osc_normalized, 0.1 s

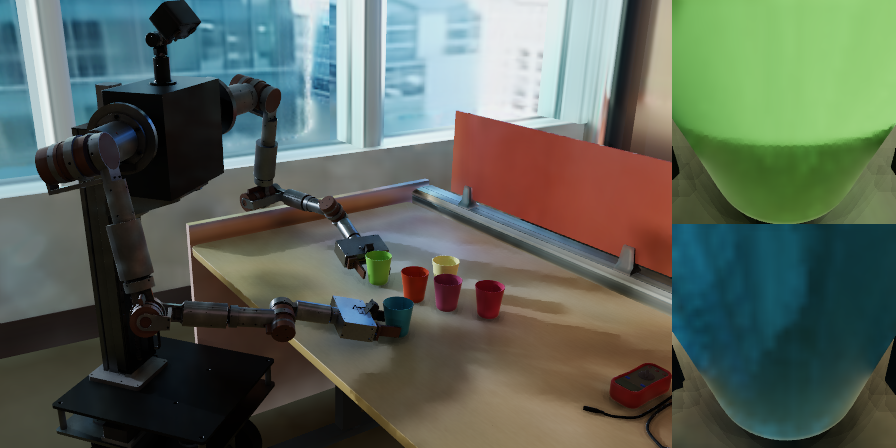R 625 -95 29, 82 51 -26, 52 -85 -1, 72. L 493 206 30, 65 -71 -26, -74 -67 0, 72. Camera 1032 -1614 868, -32 88 -34, 94 34 0

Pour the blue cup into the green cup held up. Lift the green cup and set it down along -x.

[-0.021, -0.007, 0.015, 0.000, 0.000, 0.000, -1.00, -0.017, 0.019, 0.008, 0.000, 0.000, 0.000, -1.00]
